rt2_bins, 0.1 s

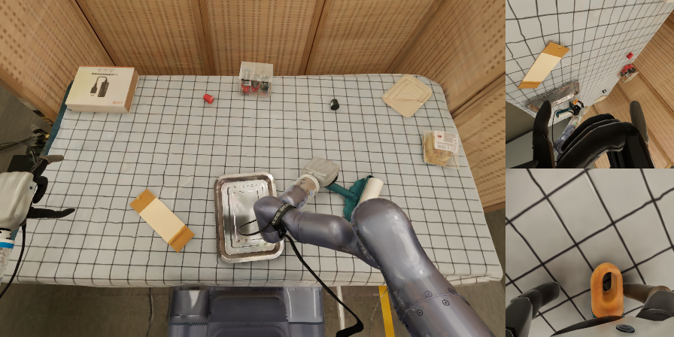R 426 -181 13, 1 0 -100, 87 -50 1, 57, tips -5 88 126, -15 134 142, -25 79 102, -36 78 79, -53 79 71. L 319 424 199, 47 -66 -58, 86 19 48, 101, tips 44 65 135, 55 155 135, 54 77 86, 61 79 67, 72 81 52. Camera 153 11 732, 40 0 -92, 4 -100 2

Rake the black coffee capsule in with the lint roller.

0 126 129 128 128 128 129 123 128 128 128 128 128 128 128 128 128 128 128 128 128 128 128 128 128 128 128 128 128 0 128 128 128 128 128 128 128 128 128 128 128 128 128 128 128
